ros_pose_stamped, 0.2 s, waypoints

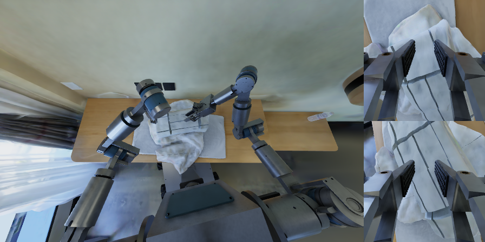R 444 -57 260, 6 52 -85, 87 -44 -20, 32. L 481 129 249, 8 13 -99, 91 -41 2, 31. Camera 246 20 874, 28 -6 -96, -21 -98 0
right_pose: {position: {x: 0.4435, y: -0.0567, z: 0.2604}, orientation: {x: -0.833, y: -0.483, z: -0.163, w: 0.215}}
right_gripper: {position: 0.0316}
left_pose: {position: {x: 0.4814, y: 0.1288, z: 0.2489}, orientation: {x: -0.837, y: -0.541, z: -0.071, w: 0.032}}
left_gripper: {position: 0.0308}

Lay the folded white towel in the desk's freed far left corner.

right_pose: {position: {x: 0.4416, y: -0.0710, z: 0.2595}, orientation: {x: -0.833, y: -0.484, z: -0.162, w: 0.214}}
right_gripper: {position: 0.0323}
left_pose: {position: {x: 0.4810, y: 0.1258, z: 0.2462}, orientation: {x: -0.839, y: -0.539, z: -0.073, w: 0.031}}
left_gripper: {position: 0.0300}
